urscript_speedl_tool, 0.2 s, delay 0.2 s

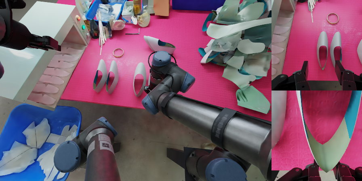R 74 710 258, -3 98 -18, 99 0 -12, 24. L -339 335 326, 6 88 46, 99 -1 -11, 48. Camera 764, -6 92 39, 100 6 0

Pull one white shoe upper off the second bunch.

speedl(in_tool([-0.004, 0.000, 0.011, -0.02, 0.01, 0.00]), a=5) # right
rq_move(114) # right
speedl(in_tool([0.000, 0.000, 0.000, 0.00, 0.00, 0.00]), a=5) # left
rq_move(115) # left
